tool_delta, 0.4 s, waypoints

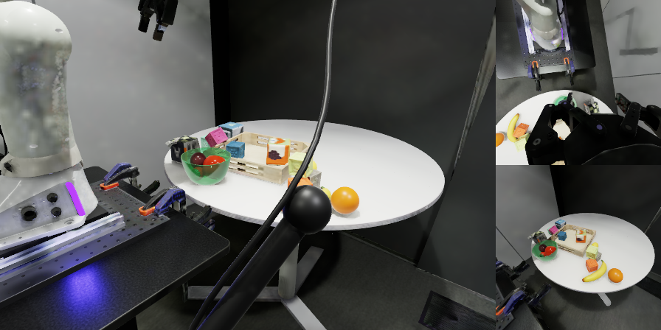R -250 15 867, -37 93 -4, -60 -21 77, 84. Camera 437, 0 39 92, 100 0 0

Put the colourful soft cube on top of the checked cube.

R449486515504498491500
